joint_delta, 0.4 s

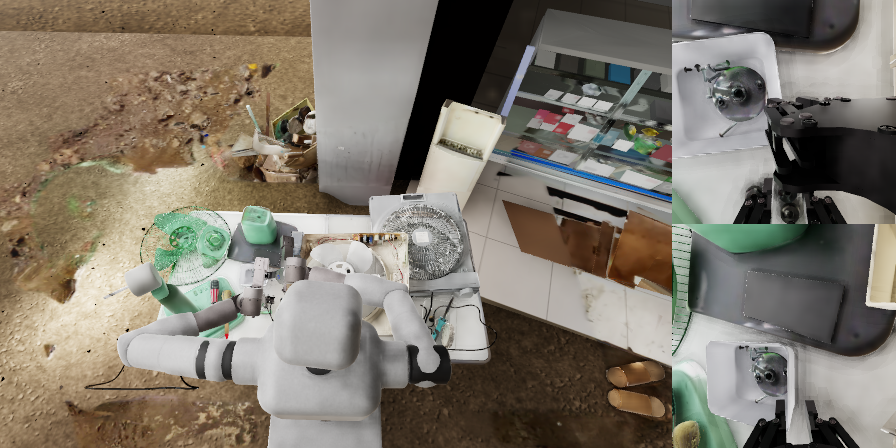R joints 50 -3 -85 -69 122 10 -50, 381 225 37, 24 49 -84, 4 -87 -50, 18. L joints -19 63 63 -123 -101 26 61, 308 235 14, 37 -2 -93, -6 -100 -1, 26. Camera -157 -31 1347, 51 0 -86, 2 -100 1

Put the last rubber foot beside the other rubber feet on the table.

R501501501497500500502501 L500499500500501497500499
